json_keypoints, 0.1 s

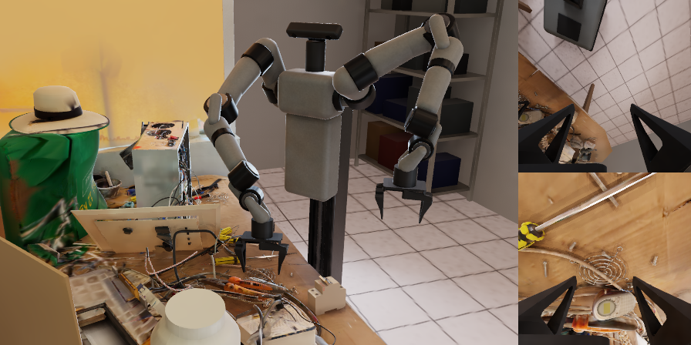R 467 118 29, 15 9 -99, -47 88 1, 89. L 239 392 170, 0 0 -100, -37 93 0, 89. Base. Camera 1386 792 713, -75 -56 -34, -60 80 0
{"right": {"points": [449.2, 106.9, 147.2, 492.4, 69.8, 28.5, 441.1, 165.4, 29.5]}, "left": {"points": [239.2, 391.4, 290.3, 218.8, 442.3, 170.4, 259.6, 341.2, 170.1]}, "base": [0.0, 0.0, 0.000]}

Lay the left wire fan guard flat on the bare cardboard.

{"right": {"points": [450.0, 106.5, 145.8, 493.2, 69.3, 27.1, 441.8, 165.2, 28.1]}, "left": {"points": [239.1, 391.5, 290.5, 218.7, 442.3, 170.6, 259.4, 341.1, 170.4]}}
